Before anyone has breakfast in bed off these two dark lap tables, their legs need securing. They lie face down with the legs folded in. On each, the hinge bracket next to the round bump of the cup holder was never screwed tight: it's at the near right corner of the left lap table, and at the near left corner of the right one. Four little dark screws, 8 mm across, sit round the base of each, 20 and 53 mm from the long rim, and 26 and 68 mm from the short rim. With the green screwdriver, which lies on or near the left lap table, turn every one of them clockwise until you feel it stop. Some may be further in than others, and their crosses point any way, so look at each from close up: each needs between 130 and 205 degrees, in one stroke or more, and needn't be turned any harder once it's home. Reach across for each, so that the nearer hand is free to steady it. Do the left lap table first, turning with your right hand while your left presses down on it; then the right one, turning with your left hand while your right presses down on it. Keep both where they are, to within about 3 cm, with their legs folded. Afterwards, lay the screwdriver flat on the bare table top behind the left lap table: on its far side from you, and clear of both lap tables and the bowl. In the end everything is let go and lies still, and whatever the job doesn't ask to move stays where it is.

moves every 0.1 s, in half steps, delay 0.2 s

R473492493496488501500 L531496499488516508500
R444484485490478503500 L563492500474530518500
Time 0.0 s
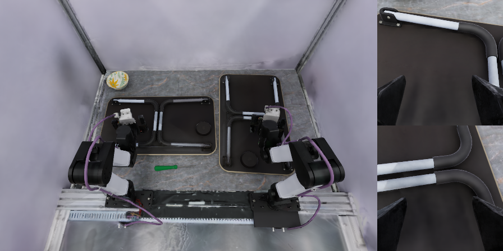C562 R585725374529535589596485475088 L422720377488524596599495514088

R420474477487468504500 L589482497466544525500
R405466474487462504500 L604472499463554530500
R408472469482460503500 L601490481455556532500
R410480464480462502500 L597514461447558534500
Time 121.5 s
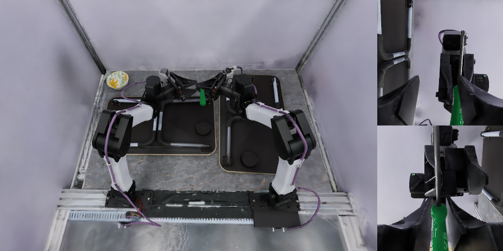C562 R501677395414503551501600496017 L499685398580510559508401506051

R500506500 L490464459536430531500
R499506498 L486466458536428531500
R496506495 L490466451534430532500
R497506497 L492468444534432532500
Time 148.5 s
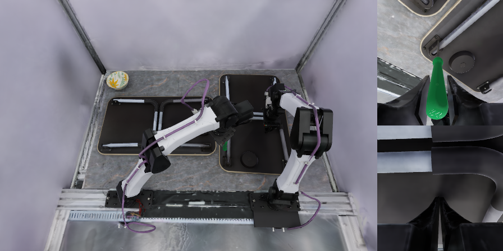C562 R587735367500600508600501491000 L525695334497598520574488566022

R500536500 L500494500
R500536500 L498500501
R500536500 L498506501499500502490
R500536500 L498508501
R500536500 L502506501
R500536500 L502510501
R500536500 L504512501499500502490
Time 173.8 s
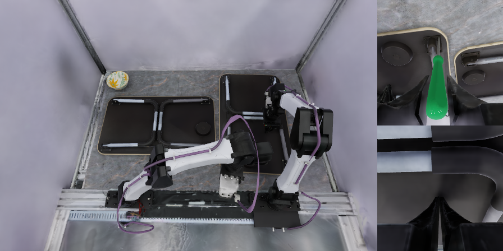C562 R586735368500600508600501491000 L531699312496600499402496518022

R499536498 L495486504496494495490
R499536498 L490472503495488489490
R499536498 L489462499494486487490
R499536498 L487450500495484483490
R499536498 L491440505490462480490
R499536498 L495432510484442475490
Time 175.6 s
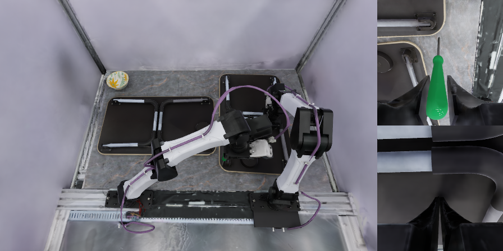C562 R586735368500600508600501491000 L531691320519598502497503400022

R499534498 L534462523494336464490
R499534498 L531464522494336464490
R499536498 L529468521497378468490
R499536498 L524472518501422475490
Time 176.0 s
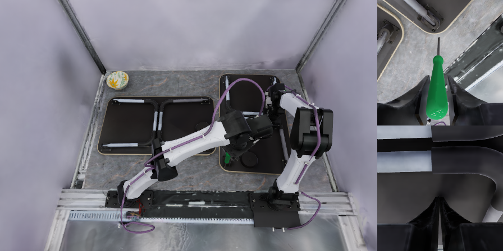C562 R586735368500600508600501491000 L532692320518597516566500425022

R499536498 L522472517502458479490
R499536498 L517476516504478484490
R499536498 L517484516504488486490
R499536498 L518488518503492489490
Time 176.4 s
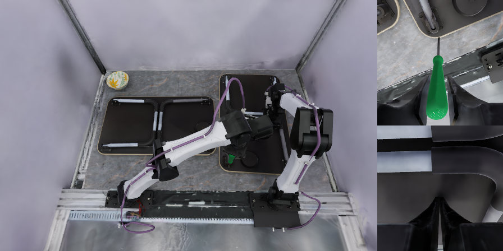C562 R586735368500600508600501491000 L533692321515597521590496456022

R499536498 L518488518503494489490
R499538498 L520492519503496489490
R499538498 L522488519505496488490
R499538498 L522484517504496486490
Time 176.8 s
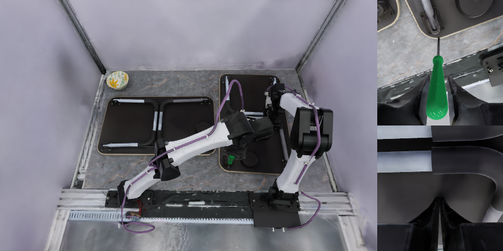C562 R586735368500600508600501491000 L533695321512597521591498458022

R499538498 L522476517506498484490
R499538498 L521468515506498484490
R499538498 L519466515505498482490
R499538498 L519466515505498482490
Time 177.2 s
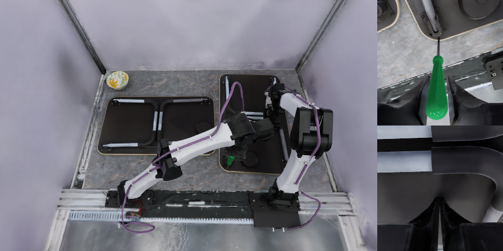C562 R586735368500600508600501491000 L534699321509598520591500459022

R499538498 L517466516506498484490
R499538498 L517466516506498484490
R499538498 L517466514506498484490
R499538498 L516470512506498484490
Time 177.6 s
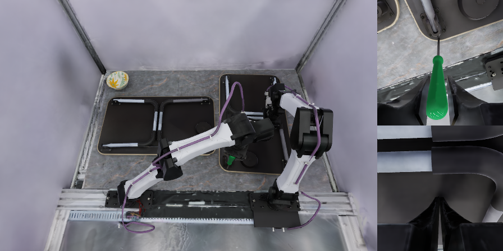C562 R586735368500600508600501491000 L534699322509598520591500459022

R499538498 L512476505505500488490
R499538498 L508478500504500491490
R499538498 L501478498502500493490
R499538498 L501480498
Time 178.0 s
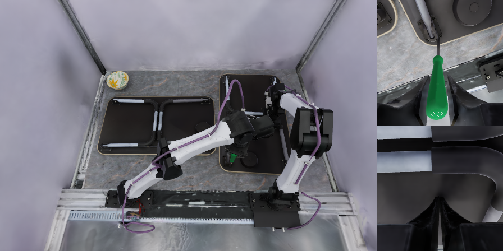C562 R586735368500600508600501491000 L536697323513597521592496460022

R499538498 L497484497
R499538498 L497494497
R499538498 L497504497
R499538498 L498510499
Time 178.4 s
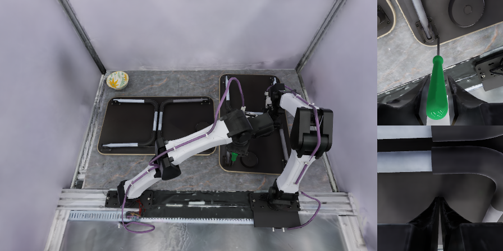C562 R586735368500600508600501491000 L536694324517596523591493460022

R499538498 L498510499
R499538498 L498510499
R499538498 L498510499
R499538498 L496510499
R499538498 L496510499
R499538498 L498510499
R499538498 L498506499
R499538498 L498506501
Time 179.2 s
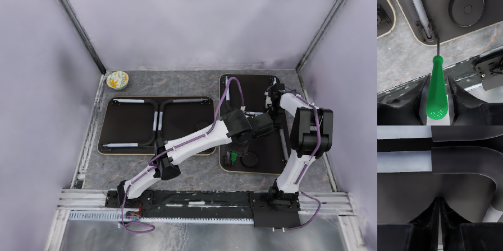C562 R586735368500600508600501491000 L536694324517596523591493460022

R499538498 L500506500
R499538498 L500506500
R499538498 L500512500
R499538498 L502516501499500504490
R499538498 L503516503
R499538498 L509512504501500502490
R499538498 L507516504
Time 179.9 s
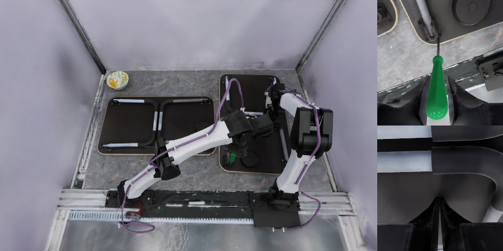C562 R586735368500600508600501491000 L535696323515596522592495460022

R499538498 L507520504499500502490
R499538498 L507518502
R499538498 L507516502
R499538498 L508516500
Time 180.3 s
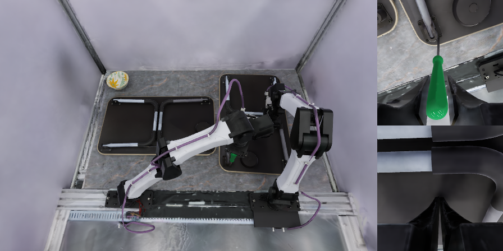C562 R586735368500600508600501491000 L536697324514597522592496460022

R499538498 L507516502
R499538498 L507514502
R499538498 L507514502
R499538498 L508514500
R499538498 L506510500
R499538498 L506504500
R499538498 L506504500
R499538498 L506488500501500496490
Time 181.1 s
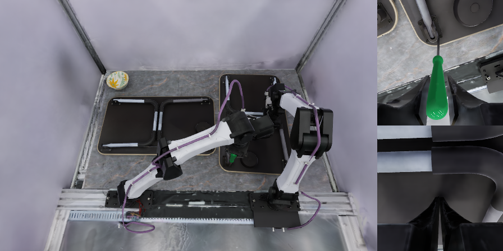C562 R586735368500600508600501491000 L536698324513597521592497460022

R499538498 L504472499502500491490
R499538498 L504472499502500491490
R499538498 L504474499502500491490
R499538498 L504474499502500493490
R499538498 L502474501502500493490
R499538498 L502472501502500491490
R499538498 L502474501502500491490
R499538498 L504474499502500493490
R499538498 L504476499502500493490
R499538498 L504476499502500493490
R499538498 L496492499
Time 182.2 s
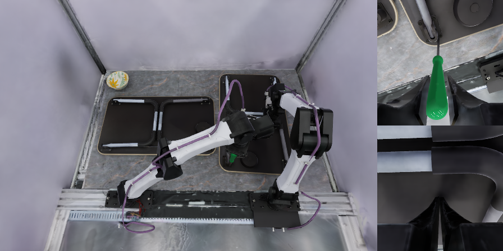C562 R586735368500600508600501491000 L536697324514597522592496460022

R499538498 L491498498
R499538498 L493498498
R499538498 L493498498
R499538498 L493496498
R499538498 L493496498
R499538498 L493496498
R499538498 L493496498
R499538498 L493496498
R499538498 L495496497
